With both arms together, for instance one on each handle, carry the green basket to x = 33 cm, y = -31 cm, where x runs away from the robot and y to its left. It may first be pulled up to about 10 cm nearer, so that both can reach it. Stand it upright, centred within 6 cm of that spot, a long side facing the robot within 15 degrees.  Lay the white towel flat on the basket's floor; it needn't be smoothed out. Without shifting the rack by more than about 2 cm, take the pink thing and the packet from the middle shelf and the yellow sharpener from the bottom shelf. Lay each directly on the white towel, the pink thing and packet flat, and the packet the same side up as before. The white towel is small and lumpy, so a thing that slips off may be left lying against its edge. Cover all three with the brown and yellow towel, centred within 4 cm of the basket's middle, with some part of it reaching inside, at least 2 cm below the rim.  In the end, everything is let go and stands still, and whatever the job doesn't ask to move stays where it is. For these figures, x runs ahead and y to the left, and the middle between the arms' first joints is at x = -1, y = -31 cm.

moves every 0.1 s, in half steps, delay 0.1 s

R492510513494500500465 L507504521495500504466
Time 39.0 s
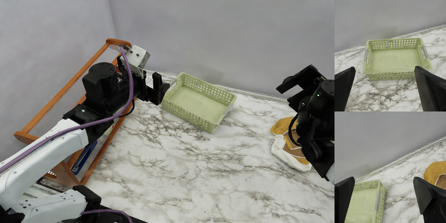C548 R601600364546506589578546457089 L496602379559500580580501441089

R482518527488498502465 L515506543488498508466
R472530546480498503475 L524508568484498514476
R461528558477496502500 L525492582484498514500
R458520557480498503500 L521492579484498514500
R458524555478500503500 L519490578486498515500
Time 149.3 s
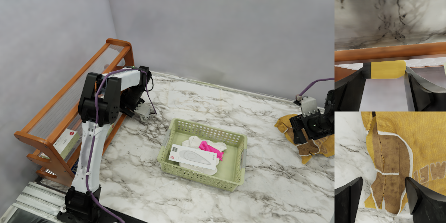C548 R640676373500588547595485527064 L448679418458590516460497409054

R498536501494498494500 L575456484502500487490
R496522501496498495500 L591442475502500480490
R496520501 L597430468500498475490
R496520501 L589426463497496473490
R496520499 L584418456496492472490
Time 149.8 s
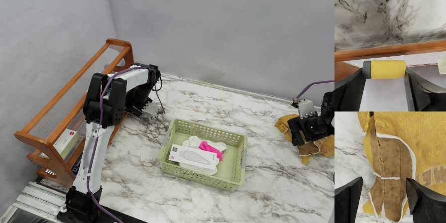C548 R640678373501589546595484527064 L459675415462592514458496410054

R496520499 L585414451498492469490
R495516498 L586416442496490470490
R496516495 L589424435496490470490
R495514493 L590430430496488470490
R495514493 L588436425494486470490
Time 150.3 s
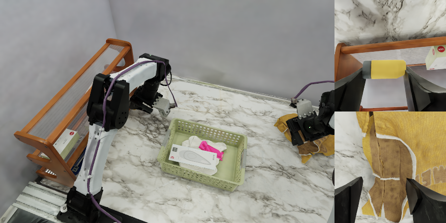C548 R640679374504589546594482528064 L472666408472596510460498409054

R495512493 L590440424494486470490
R495512493 L591440426496486470490
R495512493 L591444426496486470490
R495510493 L592450425498486471490
R495510493 L595454426498486471490
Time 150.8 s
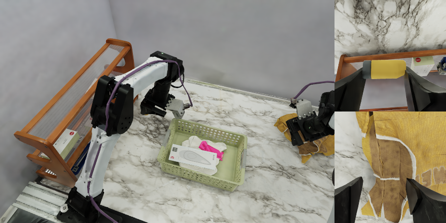C548 R640679374504589546594482528064 L486661396482598504464497407054

R495508493 L595458426499488473490
R495508493 L594464425499488473490
R495506493 L594466425499488473490
R495506493 L594468423499488473490
R495506493 L594472423497488473490
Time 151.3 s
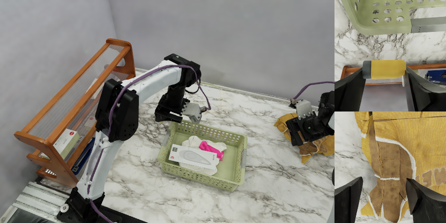C548 R640680374503589546594482528064 L503658384491600503467500406054

R495504493 L594476423497488473490
R495504493 L592478425495488474490
R495504493 L591476428497488473490
R495504493 L588476435497490473490
R496504495 L580474444497490473490
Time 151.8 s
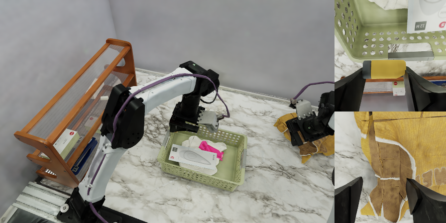C548 R640680374503589546594482528065 L516658371496600502469500405054

R496504495 L573472453498490475490
R497502497 L564472465498492477490
L559474469498492477490
L553480471497494480490
L548484473498496482490
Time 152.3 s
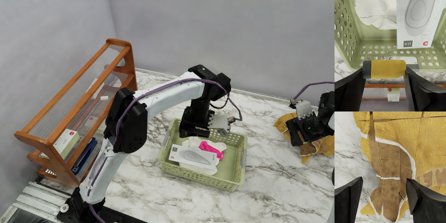C548 R640680373503589546594482528065 L522656366501600502472502404054

L548484475498496482490
L549482476498496482490
L549482476498496482490
L547484477496498482490
L541488479496498482490
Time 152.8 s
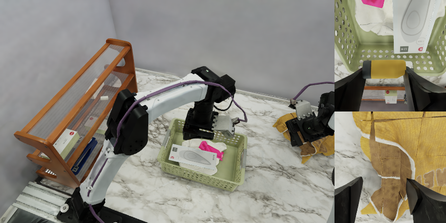C548 R640680373503589545594483529065 L525656364503600503473503404054

L536490483495498485490
L533490484495498485490
L531490485495498487490
L531490485495500487490
L531490487495500487490
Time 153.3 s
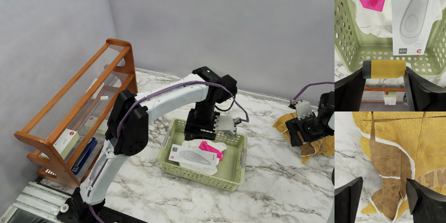C548 R639680373502589545594483529065 L526655363504600502474503403054

L530492488495500487490
L520496491497500491490
L511502496
hold
hold
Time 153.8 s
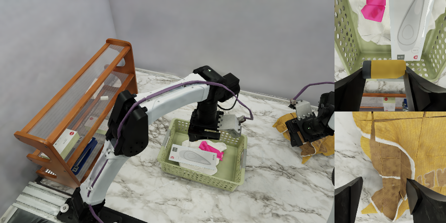C548 R639680373502589545594483529065 L530654361510599500474503403054

hold
hold
L498516513505500502490
L498532524509498501490
L497554535514498504490
L490570544517498507490
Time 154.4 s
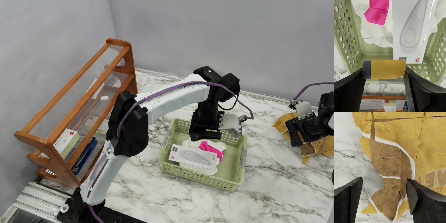C548 R639680373502589545594483529065 L532657362512599501474504403054

L489552542517498507490
L493548541518498504490
L494544536518500504490
L489542529515500507490
L487538524513500508490
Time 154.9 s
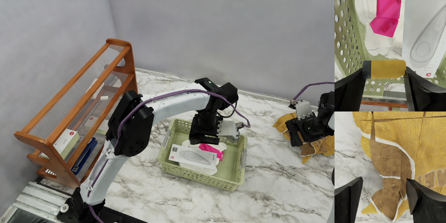C548 R639680373502589545594483529065 L532666366510599508475510404054

L489532523513498508490
L484536520512498509490
L483532517510498509490
L482530515510498509490
L484530514508498510490
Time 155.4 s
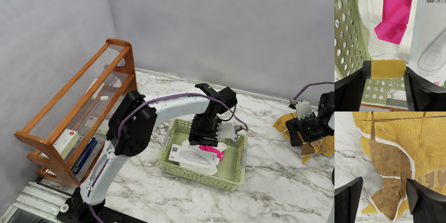C548 R639680373502589545594483529065 L532670368510599512475514404054

L483532512508498510490
L482532510508498510490
L481530507508498510490
L483522506508498510490
L485516505505498509490
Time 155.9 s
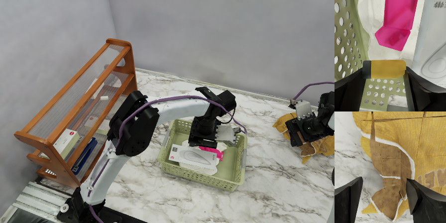C548 R639680373502589545594483529065 L532673369509599514476516404054

L487512505505500509490
L484512503505500509490
L484512503505500509490
L486510503503500508490
L490506501
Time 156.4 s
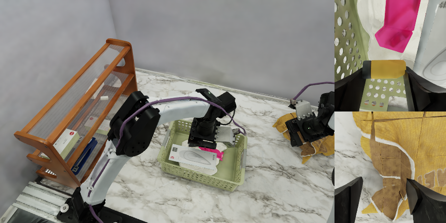C548 R639680373502589545594483529065 L531674369507599515475517405054

L494504502
L496502499
hold
hold
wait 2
R500500500500500500460 L499500498500500500514
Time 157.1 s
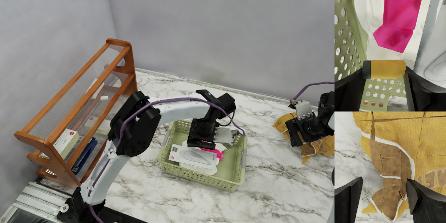C548 R639680373502589545594483529065 L530675370505599516475517405054

R502500499500500500460 L499500498500500500507
R499502498500498500460 L500500500500500500507
R494506496499498503470
R494506496499498503471
R494506496499498503472
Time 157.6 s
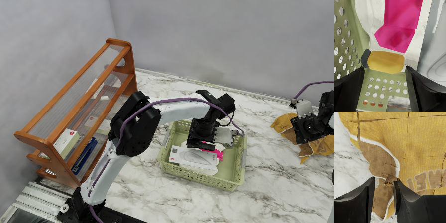C548 R640679374504589546594481528027 L530675370505599516475517405061

R494506496499498503473
R494506496499498503473
R494506496
R494506496
R494506496 L500476500
R494506496 L500456500
R494488496 L489420498
R494468496 L482390496
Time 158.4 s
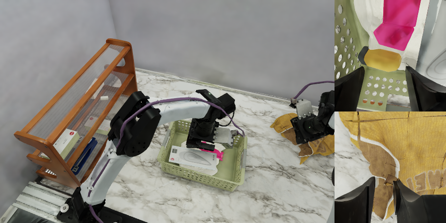C548 R640679374504589546594481528027 L530674369504599516475516405061

R490432489500496506490 L451380494501488496500
R486398484501496510490 L423374493499476492500
R486372484507496513490 L415388498500468487500
R493348492514496510490 L413412501499462485500
R505358509522496503490 L435454497495470491500
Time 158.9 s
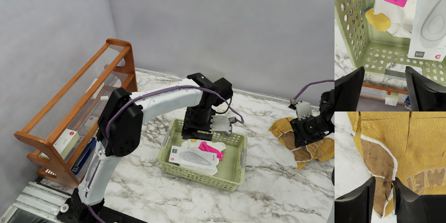C548 R634676367492593535595496532026 L521655369506598518485519403061

R513346512527498499490 L449474493493472492500
R516334509530498500490 L452476489492470490500
R520344516532498495490 L460476489495476491500
R523358524533498491490 L471468495499480490500
R519356517533496493490 L468462494500478487500
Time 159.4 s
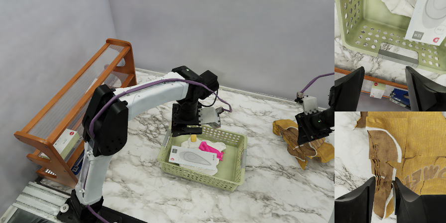C548 R632666364484593534595505531026 L513653369504598517499517401061

R515346514532496495490 L459466491497474486500
R519354519533496493490 L461470492496476489500
R520356514533496493490 L447462495497468484500
R515364505530496494490 L439460490498460484500
R515376507529494492490 L423460480496452482500
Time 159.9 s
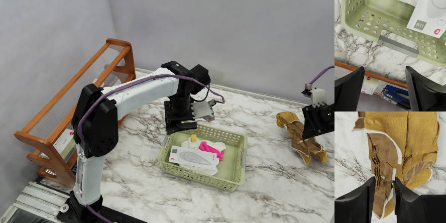C548 R631656363479591535594509532026 L506651369505599517511516402061

R520392514530496489490 L419454480497446480500
R520418516528496488490 L421458475497444478500
R523428517525496487490 L424466470497444478500
R526428520528496484490 L428474464495446479500
R528428524528496484490 L434476462495446479500
